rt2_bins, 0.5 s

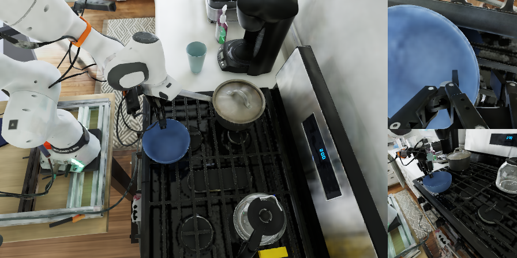R 320 44 93, 2 -22 -98, -17 96 -22, 45. Camera 395 -406 905, 5 45 -89, 100 -9 0

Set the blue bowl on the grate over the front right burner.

0 128 128 128 129 128 128 125
